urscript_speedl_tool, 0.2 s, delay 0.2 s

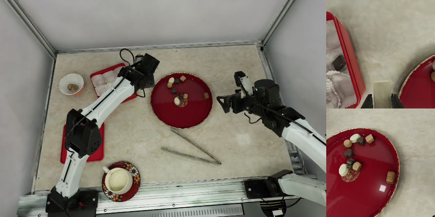R 262 744 378, -44 63 63, 89 20 42, 90. L -94 816 493, -5 85 53, 99 -2 11, 19. Camera 927, 0 92 40, 100 0 0

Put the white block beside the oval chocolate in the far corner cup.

speedl(in_tool([0.000, 0.000, 0.000, 0.00, 0.00, 0.00]), a=5) # right
rq_move(0) # right
speedl(in_tool([0.054, -0.125, 0.032, -0.21, -0.12, 0.40]), a=5) # left
rq_move(211) # left
